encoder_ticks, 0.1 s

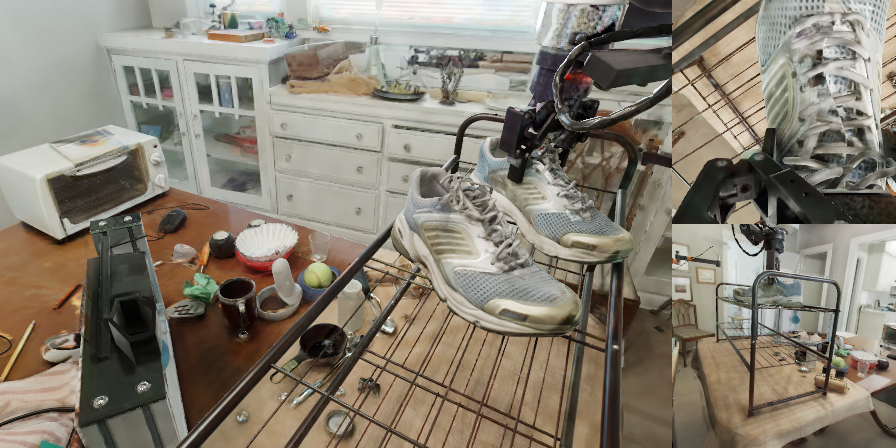R joints -11 -18 1 -139 0 122 23, 436 -75 392, 1 0 -100, 56 83 0, 76. Camera 394 541 637, 44 -73 -52, -85 -52 1
1922,1844,2062,463,2046,3436,2314,76

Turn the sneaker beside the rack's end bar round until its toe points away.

1922,1813,2062,528,2047,3339,2313,36
